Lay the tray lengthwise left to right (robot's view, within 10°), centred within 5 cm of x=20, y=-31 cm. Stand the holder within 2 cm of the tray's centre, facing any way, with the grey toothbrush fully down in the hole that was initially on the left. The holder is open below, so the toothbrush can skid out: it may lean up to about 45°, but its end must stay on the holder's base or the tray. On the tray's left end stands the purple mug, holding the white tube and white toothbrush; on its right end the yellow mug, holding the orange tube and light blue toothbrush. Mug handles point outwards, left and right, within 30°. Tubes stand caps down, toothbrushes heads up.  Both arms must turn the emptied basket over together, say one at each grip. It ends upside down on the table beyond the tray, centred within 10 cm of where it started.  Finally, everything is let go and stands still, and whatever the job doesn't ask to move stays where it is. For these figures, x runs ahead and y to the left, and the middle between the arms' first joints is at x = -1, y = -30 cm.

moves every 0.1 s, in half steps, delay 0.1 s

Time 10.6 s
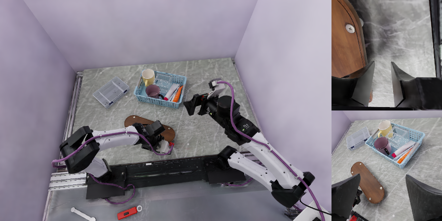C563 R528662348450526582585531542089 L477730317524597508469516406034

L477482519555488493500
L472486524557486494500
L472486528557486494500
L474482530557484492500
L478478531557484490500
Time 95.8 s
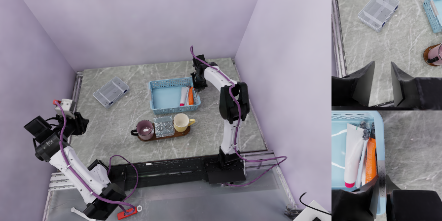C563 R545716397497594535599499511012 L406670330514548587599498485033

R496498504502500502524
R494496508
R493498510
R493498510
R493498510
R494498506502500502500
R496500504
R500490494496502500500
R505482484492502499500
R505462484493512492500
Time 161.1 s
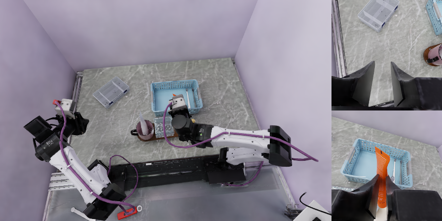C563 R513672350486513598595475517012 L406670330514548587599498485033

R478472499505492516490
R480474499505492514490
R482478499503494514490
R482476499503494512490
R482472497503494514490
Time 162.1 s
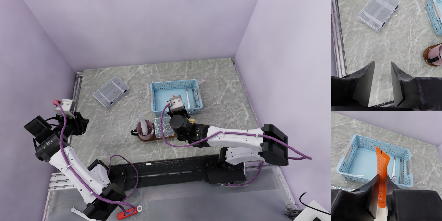C563 R512677351487515598594472517012 L406670330514548587599498485033

R482458493505492516490
R486462495505494514490
R490466495503496512490
R490474495501498508490
R492484497
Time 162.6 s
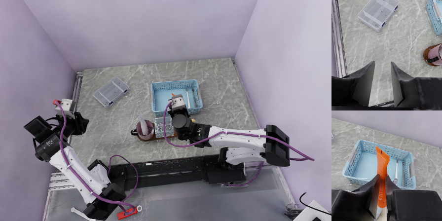C563 R511673351484512598596477518011 L406670330514548587599498485033

R494496496
R500508498
R502510498
R502510498
R502510500
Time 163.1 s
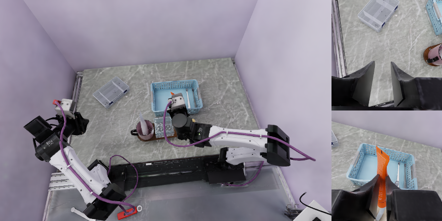C563 R510671351483511598596479519011 L406670330514548587599498485033

R502508500
R502506500
R500504500
hold
hold
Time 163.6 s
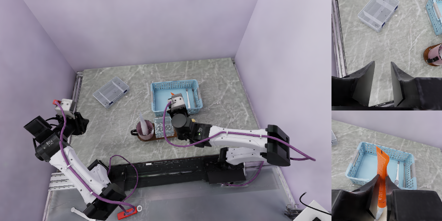C563 R510671351483512598596478519011 L406670330514548587599498485033

hold
R500500500502502504490
R502500500504502506490
R506516494503502508490
R513534489503504510490
R519560481502504506490
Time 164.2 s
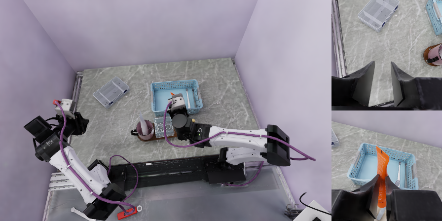C563 R510672350483511598596480519011 L406670330514548587599498485033

R525568480502504506490
R525564480503504508490
R525556482503506508490
R521544485503506508490
R517528491503506508490
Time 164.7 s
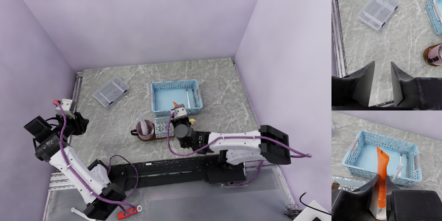C563 R513685346482512598596479520011 L406670330514548587599498485033

R516528495502506504490
R518528495
R518532495
R520532493
R518526497
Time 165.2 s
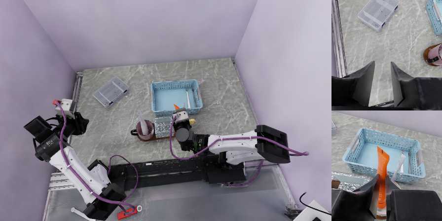C563 R514689344482511598596482520011 L406670330514548587599498485033

R518524497500504496491
R516522497
R516526495500502494491
R516526495500502494491
R516522497500502494491
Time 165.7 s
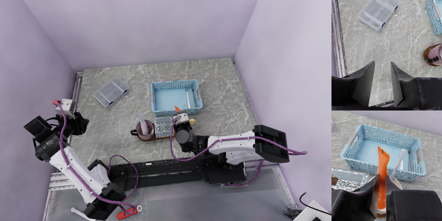C563 R514692344482511598596481520011 L406670330514548587599498485033

R516516499
R514514501
R514514501500504494491
R514514501500504494491
R514514501500504494491
R514514499
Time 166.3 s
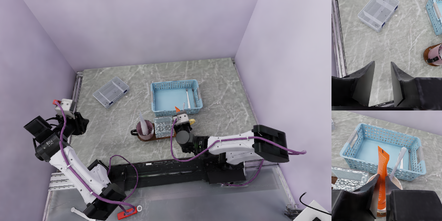C563 R515692343482511598596481520010 L406670330514548587599498485033

R512514499500502494491
R512514499499502492491
R510514501499500492491
R508512501499500490491
R508512501499500490491
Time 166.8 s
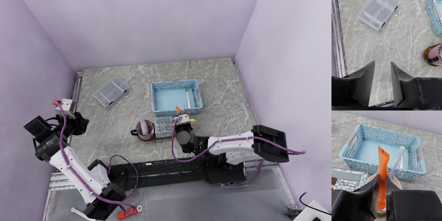C563 R515693343483510598597482519010 L406670330514548587599498485033

R508512501499500492491
R508512501499500492491
R506510500499500492491
R506510498499500492491
R504508498498500494491
R504508498498500494491
R506508500498500494491
R504508500
R504508500
R502508498
R502506498
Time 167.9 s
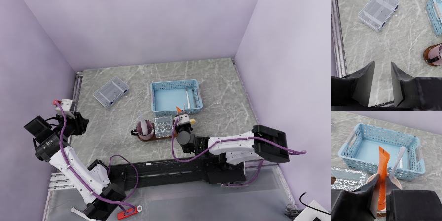C563 R516693343483510598597482519010 L406670330514548587599498485033

R502506498
R502506500
R502506500
R500506500
R500506500
R500506500
R500506500
R500506498
R500506498500500498536
R500506500500500498536
R500504500500500498531
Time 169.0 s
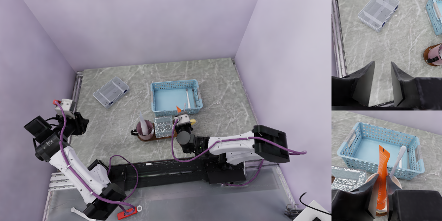C563 R517695343484512598596478519028 L406670330514548587599498485033

R486478503503500512500
R482480501501498512500
R484480503501498512500
R484480503501498512500
R486480501501498510500
R484482501501498510500
R492484499501500508500
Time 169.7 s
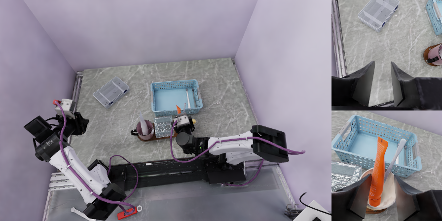C563 R518696343485513598595474518044 L406670330514548587599498485033

R498488498502502504500
R509488491500506502500
R519488483500508500500
R526482468502508498500
R533480456502508498500
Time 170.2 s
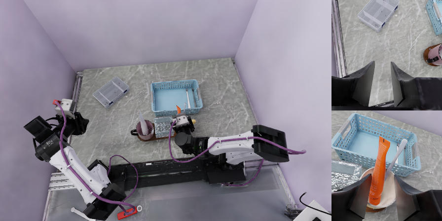C563 R518696342485514598594472519044 L406670330514548587599498485033

R529464452502506496500
R525452455501502492500
R520424467499502492500
R521406479497502492500
R514400497491502491500
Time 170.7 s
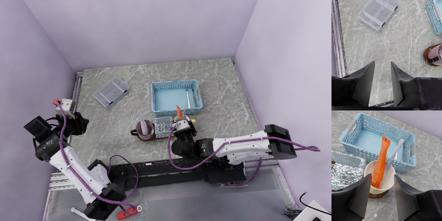C563 R518688333482517597592469523044 L406670330514548587599498485033

R508406506485498491500
R512442529475500484500
R521474547465502480500
R530502562460506473500
R530516564454504471500
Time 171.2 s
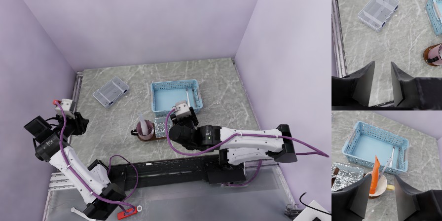C563 R518671339486529595592469523044 L406670330514548587599498485033

R526518558453504475500
R523514554453504481500
R521512549451504487500
R523510552448506491500
R523508552448508495500
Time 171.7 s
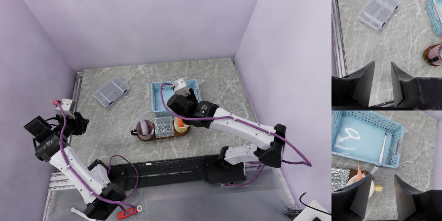C563 R524672353500555583590464524044 L406670330514548587599498485033

R523508550446508497500
R521508545446510503500
R521506543446510505500
R517502549453512513500
R511498555459514517500
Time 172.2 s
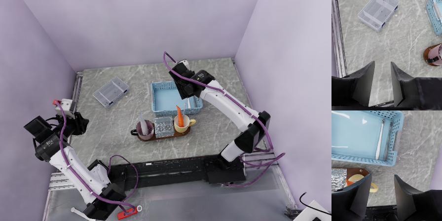C563 R528672367508578562593472524044 L406670330514548587599498485033

R504498534471508514500
R496508538481506517500
R491518542489506517500
R489518549495508520500
R495538554495510518500
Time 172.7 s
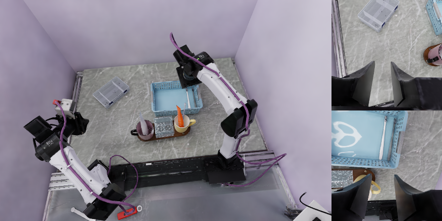C563 R529674377505587548596483521044 L406670330514548587599498485033

R497558546493510516500
R494564538495508516500
R494580532493508514500
R496590532491508513500
R494578532493508514500
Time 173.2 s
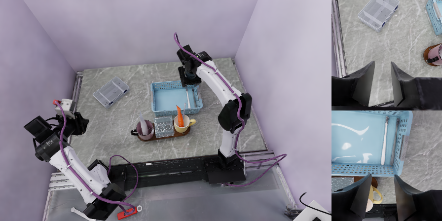C563 R530686383503591541598490517044 L406670330514548587599498485033

R496580534493510514500
R496582532493512516500
R496584530493512516500
R500582526491512513500
R501570522491512509500
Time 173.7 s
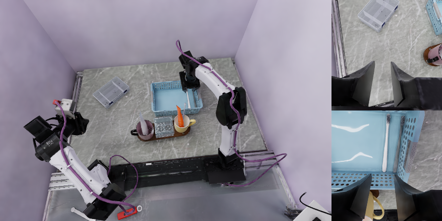C563 R531702387500595532599495514044 L406670330514548587599498485033

R499556518493512510500
R499546514495510508500
R501538510497510508500
R501532508498508506500
R504530506498508504500
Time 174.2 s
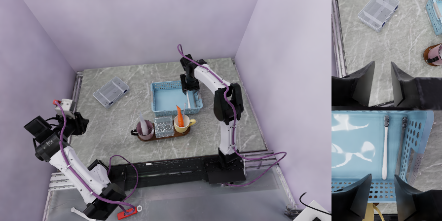C563 R532711389499596527599498511044 L406670330514548587599498485033

R504528504498508504500
R504526502498508504500
R506526502498508504500
R506526502496508502500
R504522502498508502500
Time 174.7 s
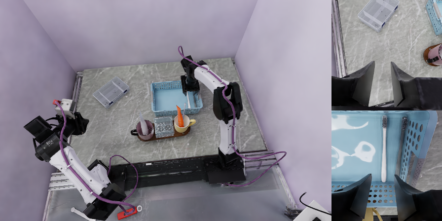C563 R533715390500597525600498509044 L406670330514548587599498485033

R502518500498508502500
R500510502500508504500
R500506502502506504500
R500506502502506504500
R500506502502506502500
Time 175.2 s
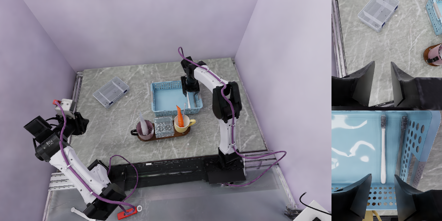C563 R533717390500597524600498509044 L406670330514548587599498485033

R502504500502506502500
hold
hold
R500494502
R498492502
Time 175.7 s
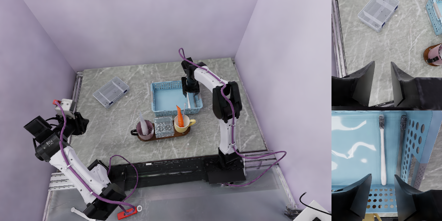C563 R534718390500597524600499506044 L406670330514548587599498485033

R498492502
R500492500
R497494508504498502478
R495496512506498502478
R493512516506498502483
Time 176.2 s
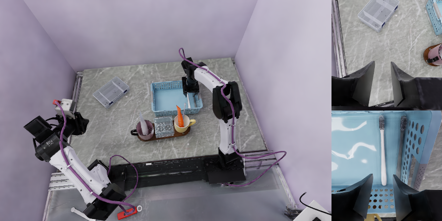C563 R534718390500597524600499506032 L406670330514548587599498485033

R493528516
R495546512
R497558508
R498554506
R498554504
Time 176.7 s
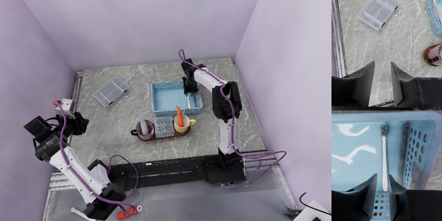C563 R533721392498596528600500506023 L406670330514548587599498485033

R500550502496498498500
R500546500
R500544498494498498500
R502542498494498498500
R502540498494498498500
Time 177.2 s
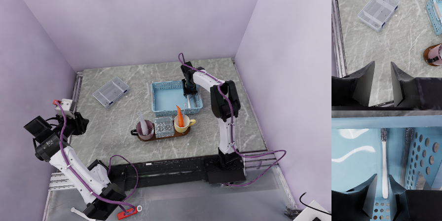C563 R533727393498596528600500506023 L406670330514548587599498485033

R502538496494498498500
R504536494494498498500
R505536492492498497500
R505532492492498497500
R504530494494498498500
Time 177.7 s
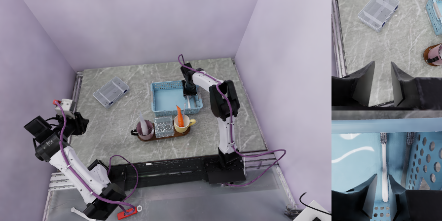C563 R532729393498596527600500506023 L406670330514548587599498485033

R504526494494498498500
R504524494
R504522494494498498500
R504522494494498498500
R502520494494498498500
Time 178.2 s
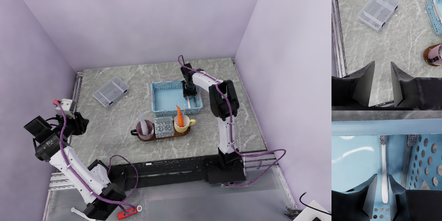C563 R533731392499597526600500505023 L406670330514548587599498485033

R502514496
R500506498
hold
R500504498
R500504498
R500504498
R500504498
R500504498
R500504498
R500504498
R500504498
R500504498498498498478
R500504498500498498478
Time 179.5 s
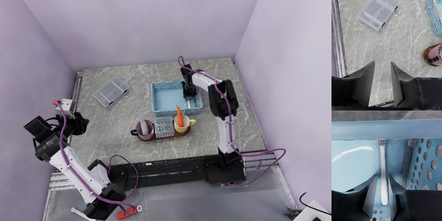C563 R533732392499597525600499506019 L406670330514548587599498485033

R498504498500500500486
R496504498500500500492
R498504498500500500492
R498504498500500500492
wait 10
R500498500
R500494500
R502478500504502498492
R502464502508502499492
R504432504518502499492
R502400504526502500492
R502362504536502500492
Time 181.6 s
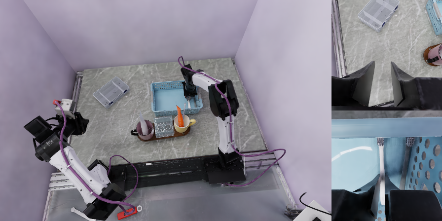C563 R534732391499597525600499506009 L406670330514548587599498485033

R499326512546502501492
R495348516540502501492
R491346517544500503492
R489354517546498503492
R473352508550490503492
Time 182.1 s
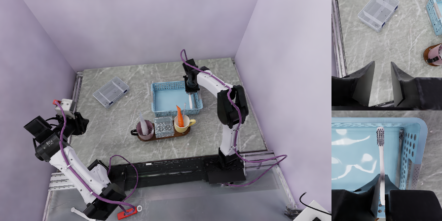C563 R533713392498591541600499506009 L406670330514548587599498485033

R458340503558484506492
R438338494562476506492
R429346485564472506492
R427354481564472508492
R425354479563472510492
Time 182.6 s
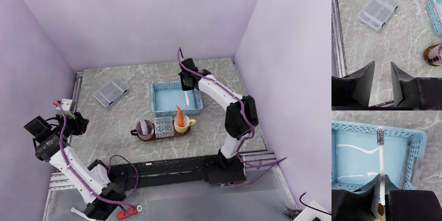C563 R524696388488578561598500519009 L406670330514548587599498485033

R427350481563474512492
R429344483565476514492
R427340479565478518492
R425336475567478520492
R449362485553486519492
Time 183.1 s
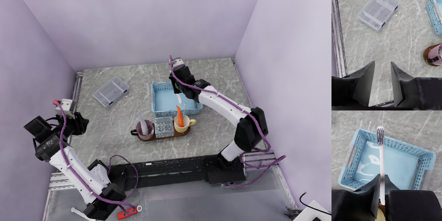C563 R509681382471558576592497538009 L406670330514548587599498485033

R449358483553486521492
R447352479554486526492
R440350466556488528492
R454366471546492527492
R462366472546498531492
